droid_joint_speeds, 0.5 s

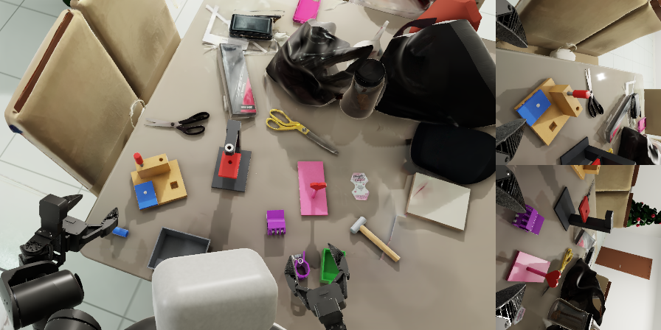R joints 61 -62 6 -141 -13 -8 -35, 301 -196 122, 93 27 -23, 33 -91 25, 92. L joints 19 11 28 -155 -15 74 -55, 379 338 143, 79 -21 -58, -27 -96 -3, 92. Camera 32 -48 1164, 42 2 -91, 7 -100 1

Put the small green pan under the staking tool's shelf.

[0.31, -0.16, 0.22, 0.00, -0.18, -0.43, -0.63, 0.00, 0.00, 0.00, 0.00, 0.00, 0.00, 0.00, 0.00, 0.00]
